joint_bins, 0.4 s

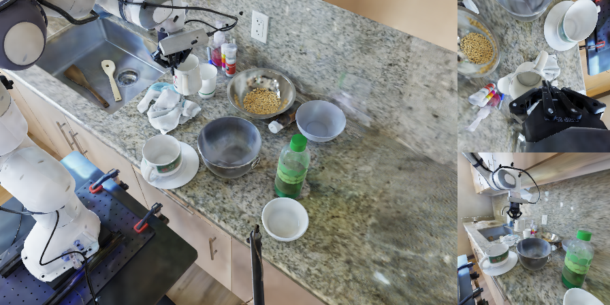R joints 3 2 4 -125 2 125 -62, 522 70 384, -4 2 -100, -92 38 4, 5. Camera -66 -632 1181, 45 37 -81, 63 -78 -1

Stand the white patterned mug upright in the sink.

148 154 144 154 123 128 166 0
